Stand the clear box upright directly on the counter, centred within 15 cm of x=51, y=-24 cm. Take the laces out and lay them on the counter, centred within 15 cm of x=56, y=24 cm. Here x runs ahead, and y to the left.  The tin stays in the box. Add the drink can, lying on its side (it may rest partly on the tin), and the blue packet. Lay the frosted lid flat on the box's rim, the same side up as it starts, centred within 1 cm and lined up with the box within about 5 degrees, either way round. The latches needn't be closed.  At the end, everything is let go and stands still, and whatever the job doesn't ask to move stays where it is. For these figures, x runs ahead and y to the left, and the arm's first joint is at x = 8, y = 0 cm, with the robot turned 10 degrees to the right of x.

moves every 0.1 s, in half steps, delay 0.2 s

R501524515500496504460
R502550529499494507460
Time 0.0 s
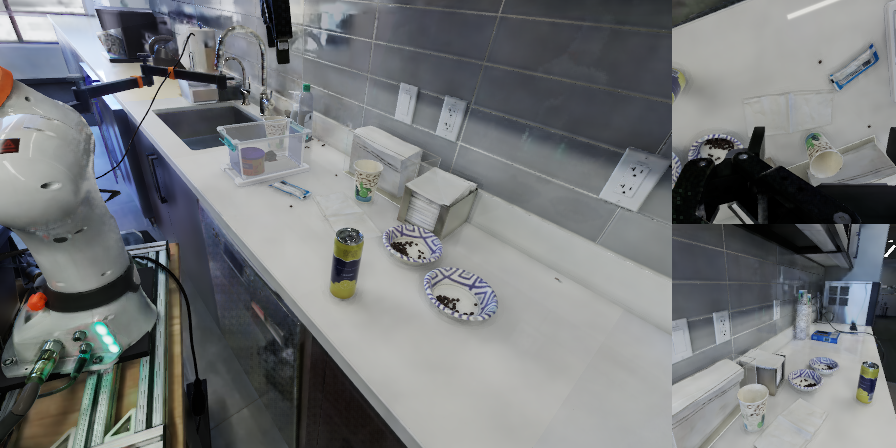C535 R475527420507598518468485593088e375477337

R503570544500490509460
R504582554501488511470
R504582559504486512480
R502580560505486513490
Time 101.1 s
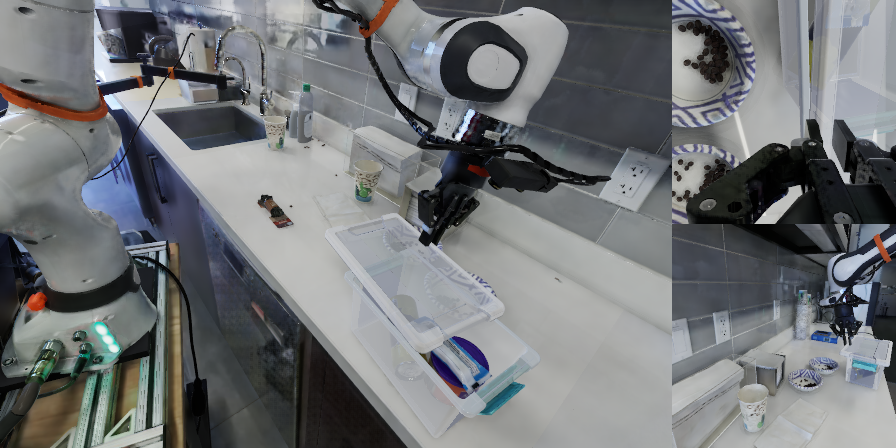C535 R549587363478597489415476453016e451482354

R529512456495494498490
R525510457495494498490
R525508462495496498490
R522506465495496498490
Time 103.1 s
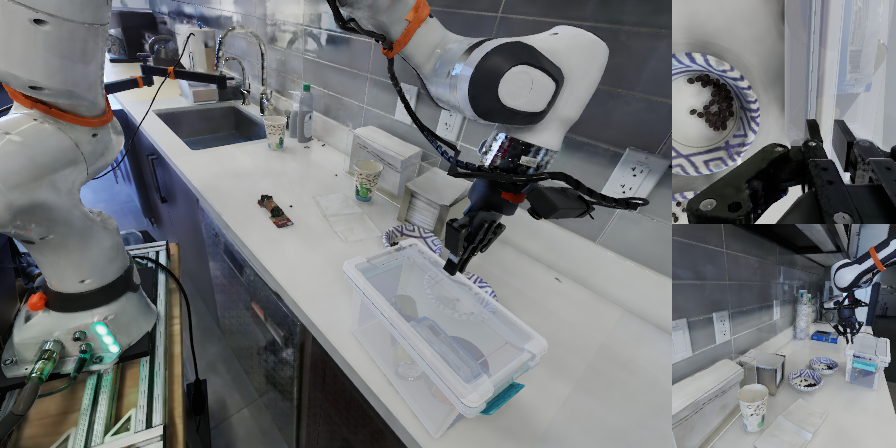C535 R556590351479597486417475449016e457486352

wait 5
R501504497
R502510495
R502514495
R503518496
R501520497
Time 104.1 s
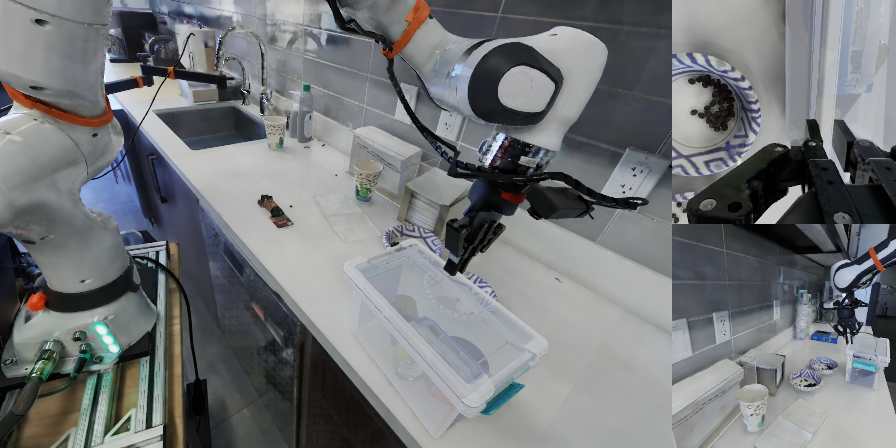C535 R556591351480597486417475450016e457486352

R499518498
R499514498
R497508499
R497504499
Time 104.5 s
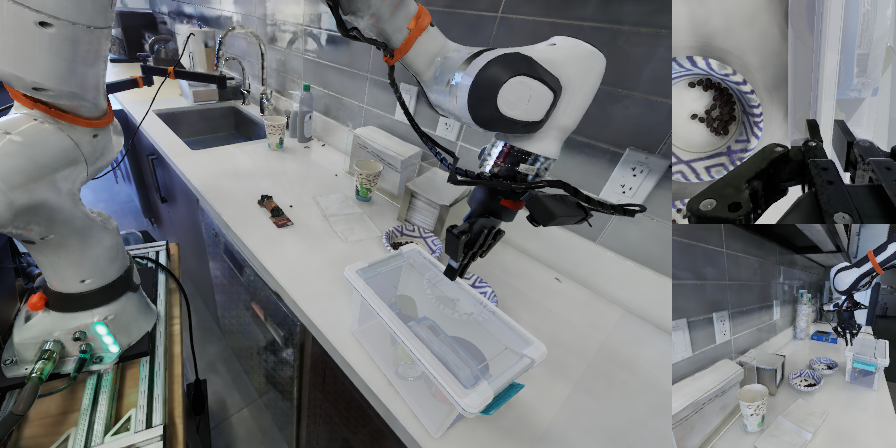C535 R557593351479597486417475450016e458486352

R497504499
R497504499
R497504499
R497504499
R497504499
R497502499
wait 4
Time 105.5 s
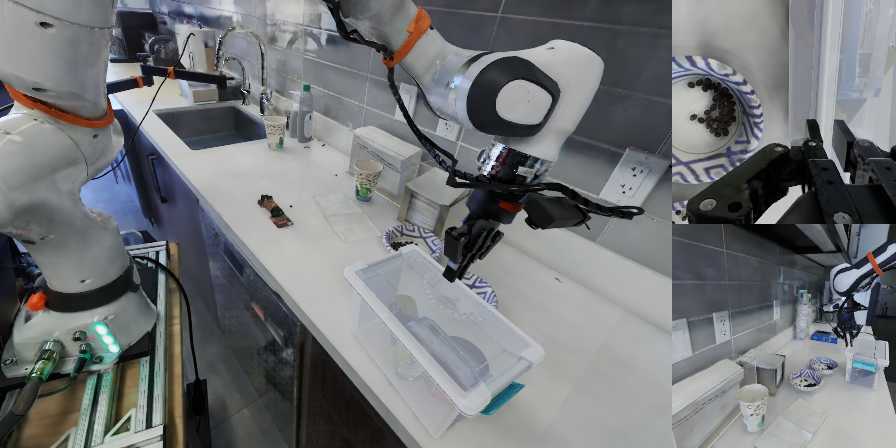C535 R556594351479597486417475449016e458487352

R499500498500500500519
R499500498500500500519
R499500498500500500519
R498498501501502502510
R499496503
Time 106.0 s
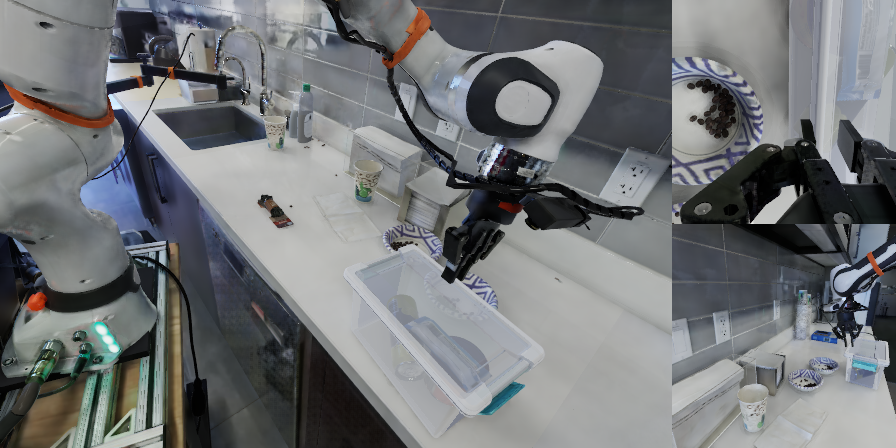C535 R556594350480597486417475449034e458487352

R499496503
R500496504
R500496504
R500496504
R500496504
R500496504
R497498504
R497482504
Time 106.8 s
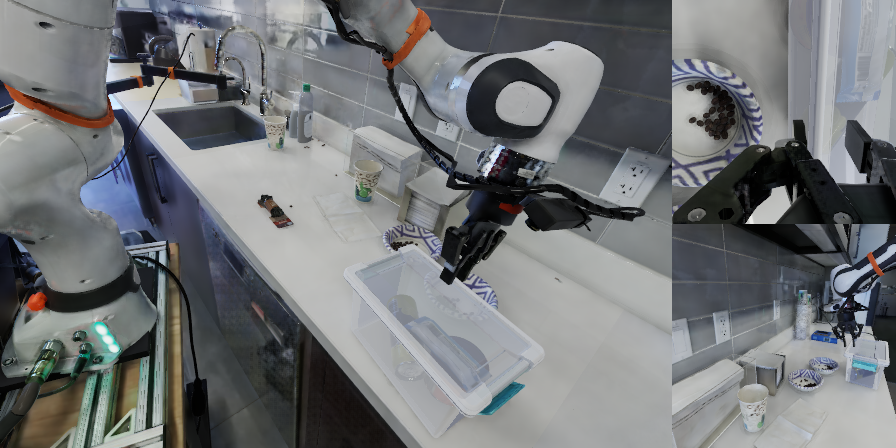C535 R557594350480597486417475449035e458487352

R497466504
R494446497503500496500
R489434488505500493500
R479424477510500485500
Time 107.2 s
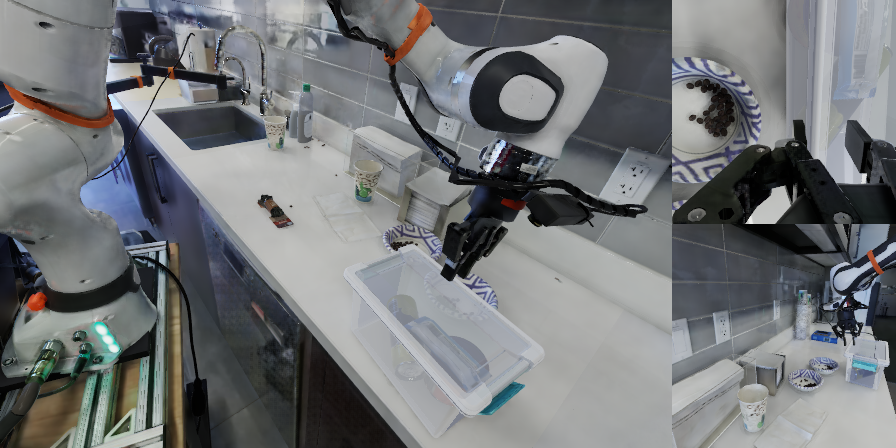C535 R557591350479597486417475450035e457486352

R467420468513498482500
R458420463516496478500
R457422462516496475500
R464450474512494480500
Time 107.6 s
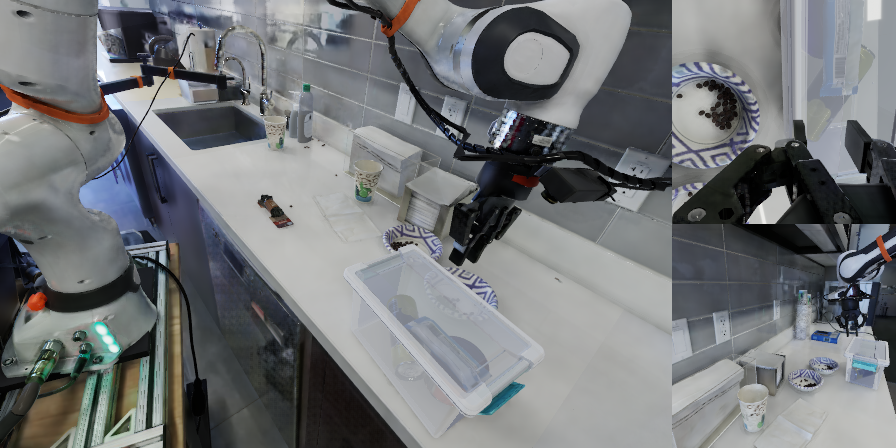C535 R556579347486599491415483451035e450481350

R472476485507494487500
R482500496504494491500
R492512502503494494500
R498514501502494495500
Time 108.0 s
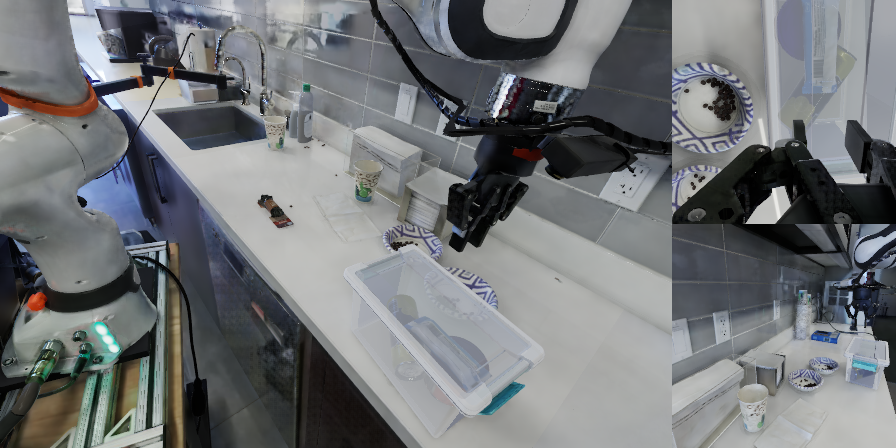C535 R551570343492600495414490451035e441476349

R500512500502494495500
R497506499503496496500
hold
R496496497
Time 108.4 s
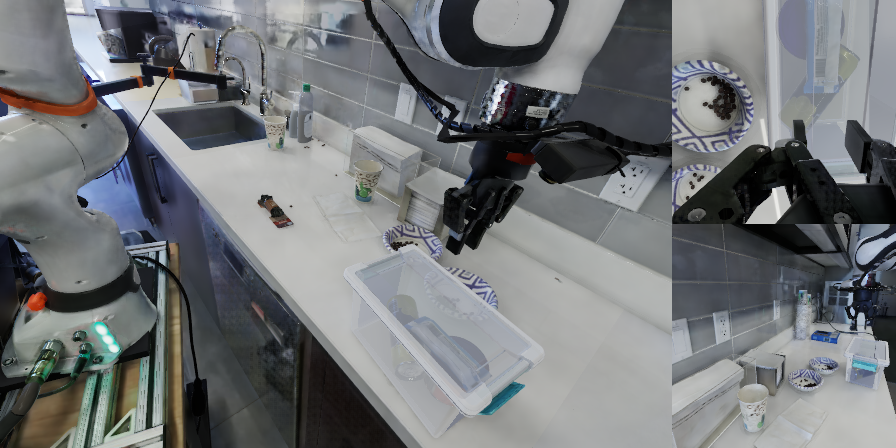C535 R551573344493600495414492449035e440476349

R499496498
hold
hold
hold
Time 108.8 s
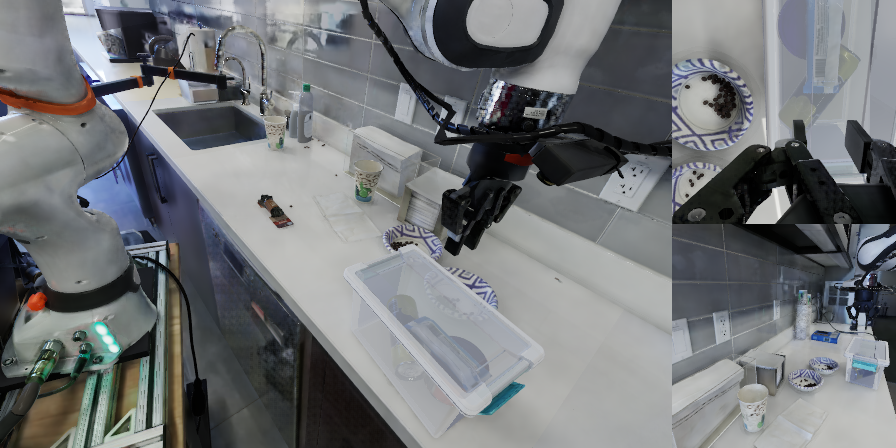C535 R551572343494600496415493448035e439475349

hold
hold
hold
hold
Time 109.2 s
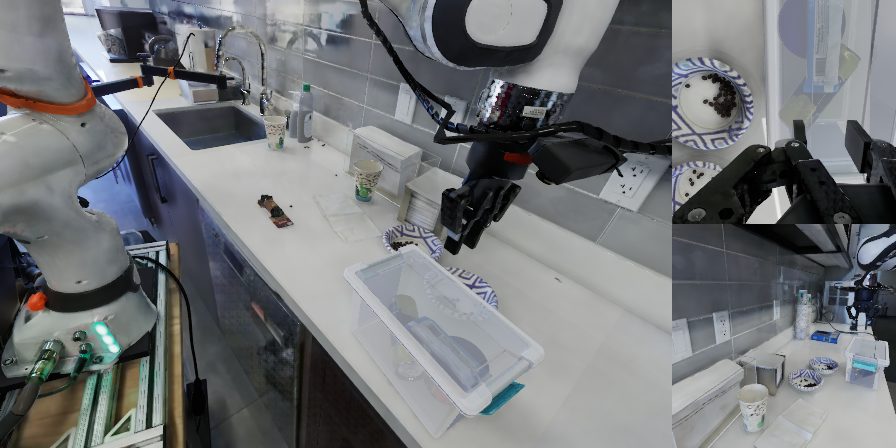C535 R551572343494600496415493448035e439475349

hold
hold
hold
hold
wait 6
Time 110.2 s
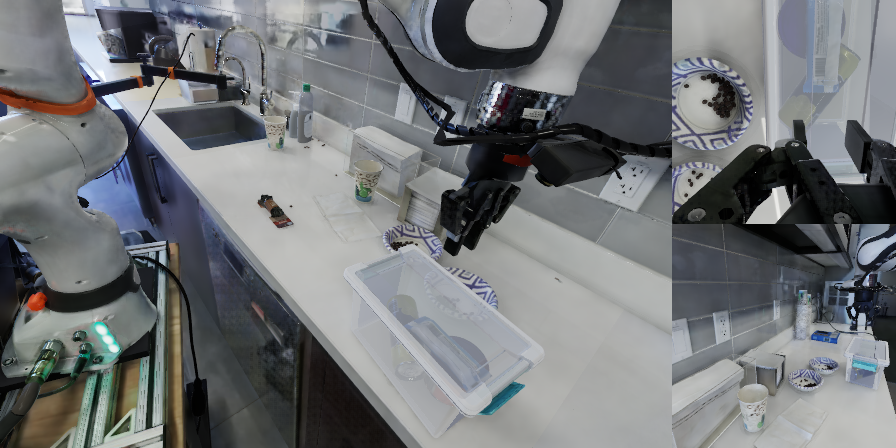C535 R551572343494600496415493448035e439475349

done
